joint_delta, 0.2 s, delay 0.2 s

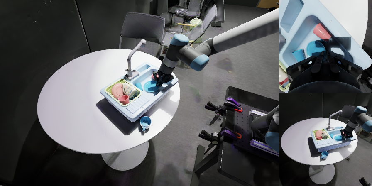R joints -198 -68 112 -144 -80 45, 604 -8 70, 21 12 -97, -86 -46 -24, 9. Camera 436 586 658, 30 -60 -74, -89 -45 0

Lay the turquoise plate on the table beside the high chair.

R504475475548500504491
